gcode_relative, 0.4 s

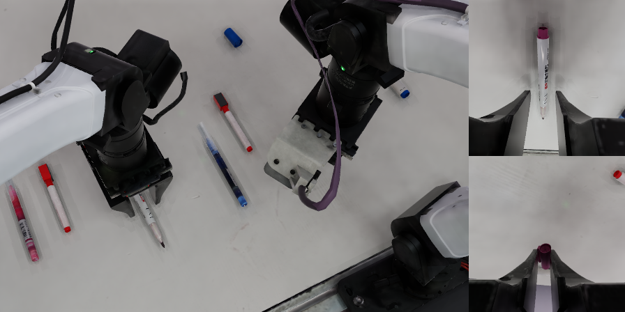R 201 -296 78, 9 6 -99, 86 50 11, 13. L 244 -34 26, 18 1 -98, 6 -100 0, 30. Camera -116 13 703, 46 -23 -86, -45 -89 0

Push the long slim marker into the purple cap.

T1 G91 G1 X-3.1 Y34.1 Z2.8 A3.5 B-3.2 C5.0 S0.0
T2 G91 G1 X-0.4 Y-0.5 Z-1.0 A0.0 B0.0 C0.0 S30.3
